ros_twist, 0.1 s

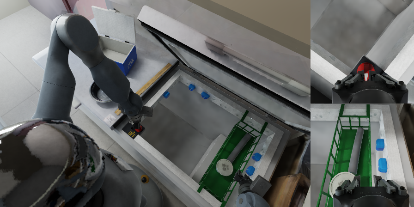R 466 -409 -10, 58 3 -82, 5 -100 0, 31. L 316 167 -61, 0 0 -100, -79 -61 0, 12. Camera 117 -136 883, 36 31 -88, 65 -76 0

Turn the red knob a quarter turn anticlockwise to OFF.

right_twist: {linear: {x: 0.028, y: -0.036, z: -0.045}, angular: {x: -0.01, y: 0.01, z: -0.07}}
right_gripper: {position: 0.030}
left_twist: {linear: {x: 0.000, y: 0.000, z: 0.000}, angular: {x: -0.04, y: 0.00, z: 1.30}}
left_gripper: {position: 0.000}
